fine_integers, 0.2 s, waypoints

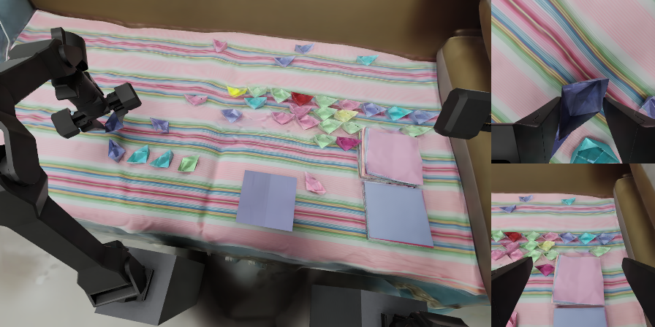R 349 -277 289, 77 2 -64, 1 -100 -2, 86. L 353 453 69, 13 12 -98, 67 -74 0, 40. Camera 52 45 600, 42 7 -91, 17 -99 0
34928,-27683,28863,-28274,15,-13268,8600,35255,45301,6865,-28631,-10995,-2557,3978

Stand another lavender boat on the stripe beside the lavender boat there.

34928,-27683,28841,-28271,10,-13262,8600,31453,49395,6793,-26499,-14958,-2551,4076
